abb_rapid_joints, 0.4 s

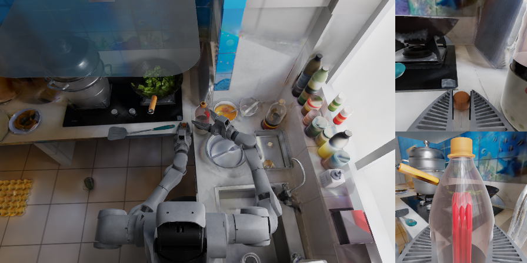R joints -39 -28 -15 -82 22 -6 40, 658 -71 136, 64 74 -20, 76 -65 0, 105. L joints 47 0 30 -80 -11 9 29, 667 25 14, 94 -3 -33, -3 -100 0, 31. Camera -92 -32 1322, 48 -2 -88, -1 -100 2
T_ROB_R: MoveAbsJ [-39.1,-28.5,-14.9,-82.3,22.5,-5.6,40.5], vmax, fine, tool0;
T_ROB_R: g_MoveTo 105.0;
T_ROB_L: MoveAbsJ [47.0,0.2,30.2,-79.7,-11.0,9.4,28.5], vmax, fine, tool0;
T_ROB_L: g_MoveTo 30.7;

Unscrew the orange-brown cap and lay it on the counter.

T_ROB_R: g_MoveTo 64.9;
T_ROB_L: MoveAbsJ [47.1,0.2,30.3,-80.0,-11.0,9.8,28.5], vmax, fine, tool0;
T_ROB_L: g_MoveTo 55.7;
